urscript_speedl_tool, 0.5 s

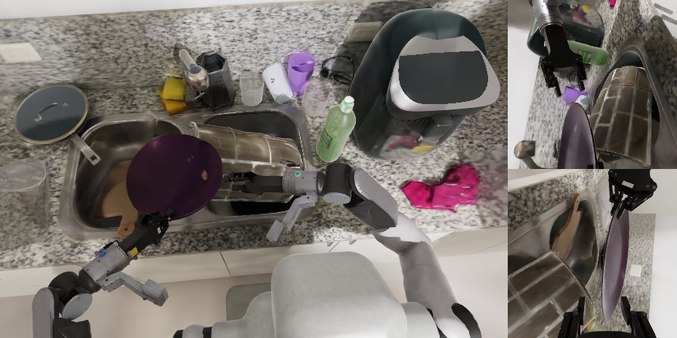R -52 741 321, -91 37 19, -36 -93 9, 44. L -205 760 244, 60 30 74, 0 92 -38, 4. Camera 1123, 0 90 44, 100 0 0

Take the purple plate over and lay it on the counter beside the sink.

speedl(in_tool([0.000, -0.002, 0.098, -0.04, -0.01, 0.02]), a=5) # right
rq_move(147) # right
speedl(in_tool([0.000, 0.001, 0.000, 0.00, 0.00, 0.00]), a=5) # left
rq_move(255) # left
